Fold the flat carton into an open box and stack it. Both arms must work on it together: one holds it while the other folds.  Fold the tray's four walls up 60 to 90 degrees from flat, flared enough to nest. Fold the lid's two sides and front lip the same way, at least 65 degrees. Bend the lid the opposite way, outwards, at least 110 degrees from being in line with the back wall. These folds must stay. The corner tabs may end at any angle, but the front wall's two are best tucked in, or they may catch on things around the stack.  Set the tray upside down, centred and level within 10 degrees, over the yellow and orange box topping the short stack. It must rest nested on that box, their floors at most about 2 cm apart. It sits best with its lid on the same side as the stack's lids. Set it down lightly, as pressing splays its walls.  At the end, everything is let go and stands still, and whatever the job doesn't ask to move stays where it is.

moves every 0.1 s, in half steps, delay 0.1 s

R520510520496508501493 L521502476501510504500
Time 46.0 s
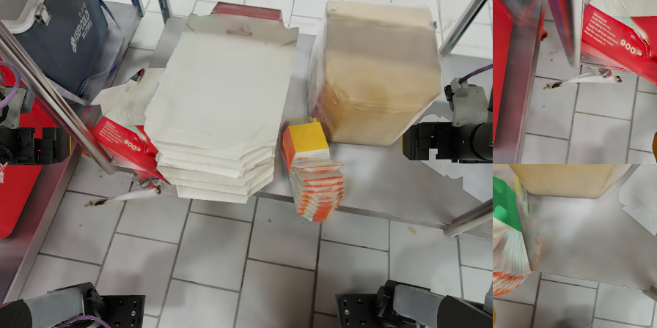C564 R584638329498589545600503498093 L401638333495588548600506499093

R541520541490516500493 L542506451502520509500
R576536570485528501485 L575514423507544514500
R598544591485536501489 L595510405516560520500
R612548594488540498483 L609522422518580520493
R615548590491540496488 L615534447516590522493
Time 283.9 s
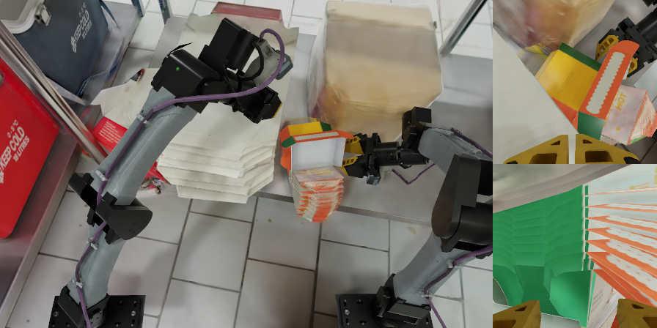C564 R555691351415549520472490405038 L515642355562574527560476424000

R497504504500500500493
R497504505500500500495
R497504505500500500494
R497506504
R499506504500500500495
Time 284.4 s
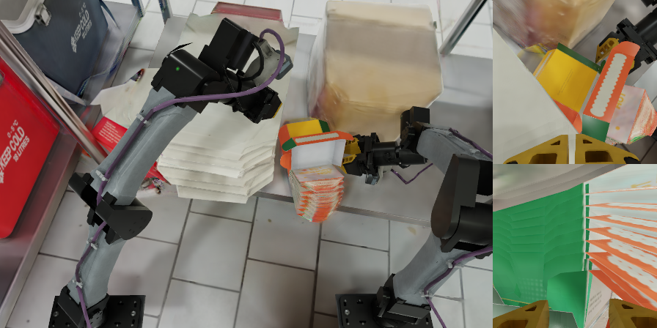C564 R555691351415549520472490404029 L515642355562574527560476424000

R499508504
R499508504
R499508504
R500508502
R500508502
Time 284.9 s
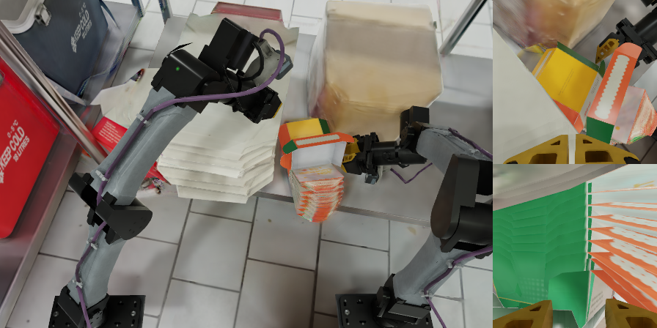C564 R555691351415549520472491404026 L515642355562574527560476424000

R500508502
R500508500
R500508500
R500508500
R500508498
R500508498
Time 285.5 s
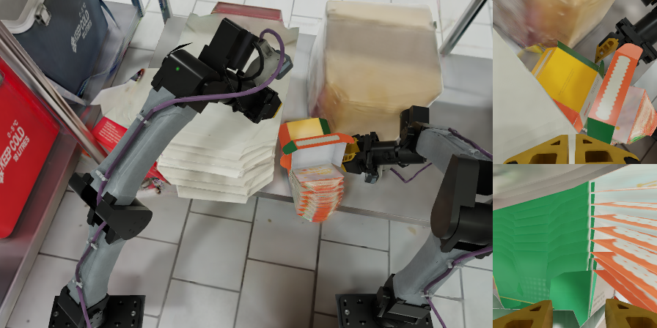C564 R555691351415549520472491404026 L515642355562574527560476424000

R498508498
R500506500
hold
hold
hold
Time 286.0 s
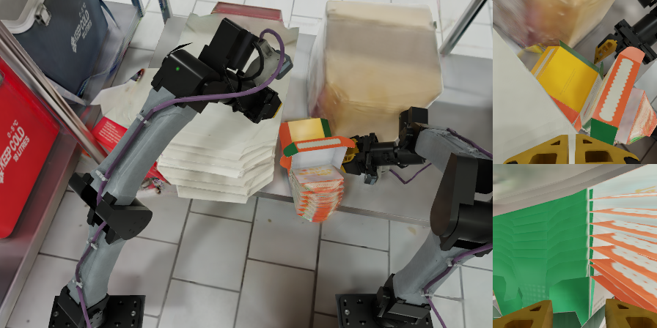C564 R554692351415549520472490404026 L515642355562574527560476424000

hold
hold
R500500502500502498500
R501500506500504498500
R500502508501506496500
R500502508501508496500
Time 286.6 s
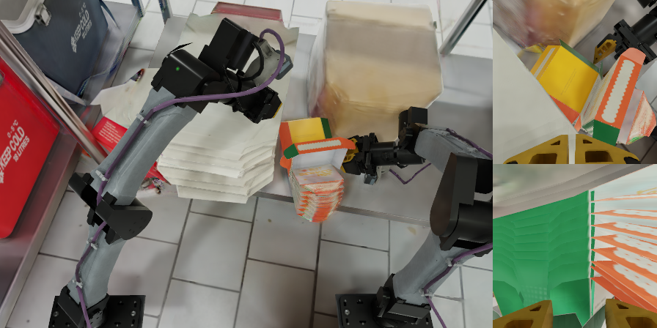C564 R554693352416550520471490405026 L515642355562574527560476424000

R500500508501508496500
R500496510503508495500
R502490513505508495500
R502488513505508493500
R502484511507508495504
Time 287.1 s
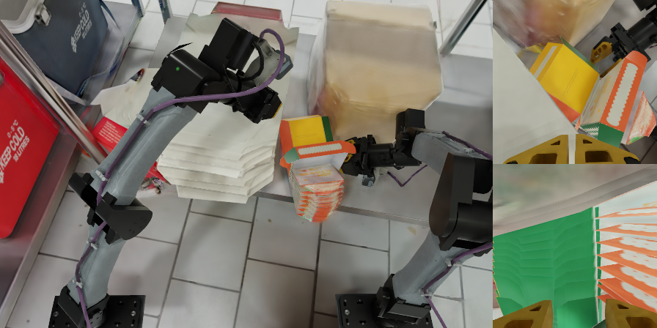C564 R554696353418552522467487407026 L515642355562574527560476424000

R502480511507506495500
R502476509509504496500
R502474509511502496500
R501474506511502498500
R501474504511502498500
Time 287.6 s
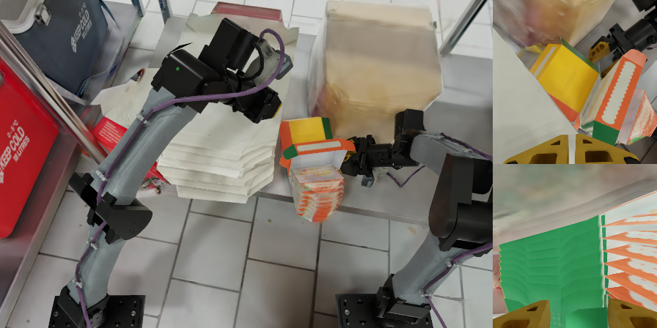C564 R554697353419553524464487408029 L515642355562574527560476424000

R499478504509500498500
R499486504
R500496502
hold
hold
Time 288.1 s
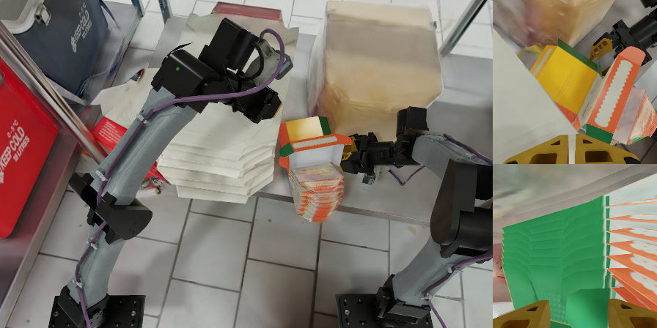C564 R554694354420553526464491407029 L515642355562574527560476424000

hold
hold
hold
hold
hold
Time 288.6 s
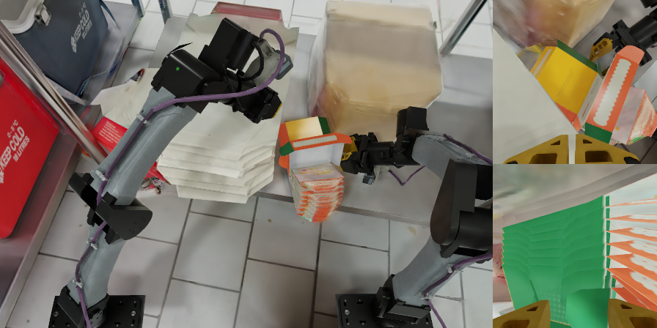C564 R554694354420553526464491407029 L515642355562574527560476424000

hold
hold
hold
hold
hold
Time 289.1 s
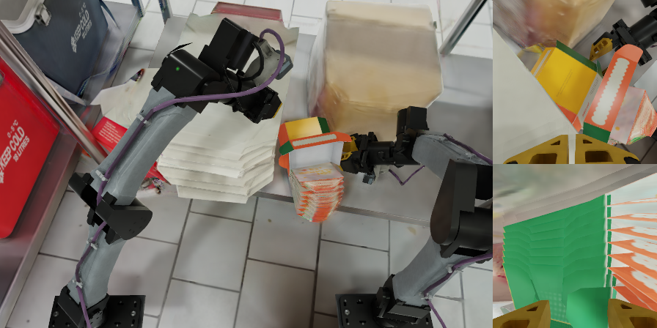C564 R554694354420553526464491407029 L515642355562574527560476424000

hold
hold
hold
hold
hold
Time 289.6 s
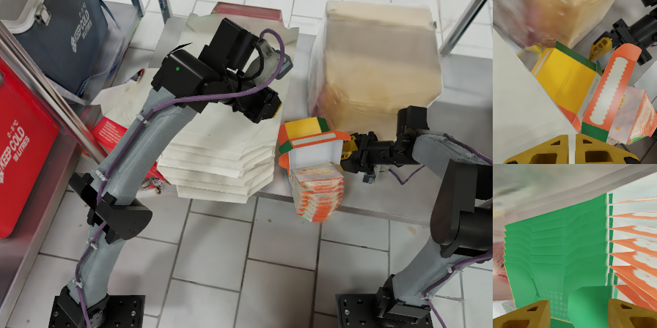C564 R554693354420553526464492407029 L515642355562574527560476424000

R503500496
R505498497
R509496496
R513494496
R516492493
R520490492
R526486491
